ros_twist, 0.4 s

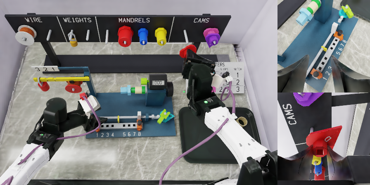R 477 -217 278, 94 -25 -22, -22 5 -98, 30. L 290 117 170, 48 -80 -35, -86 -51 0, 50. Camera -24 5 951, 46 -3 -89, -2 -100 3

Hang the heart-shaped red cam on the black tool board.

right_twist: {linear: {x: 0.001, y: -0.003, z: -0.001}, angular: {x: 0.01, y: 0.00, z: 0.00}}
right_gripper: {position: 0.000}
left_twist: {linear: {x: 0.000, y: 0.000, z: 0.000}, angular: {x: 0.00, y: 0.00, z: 0.00}}
left_gripper: {position: 0.050}
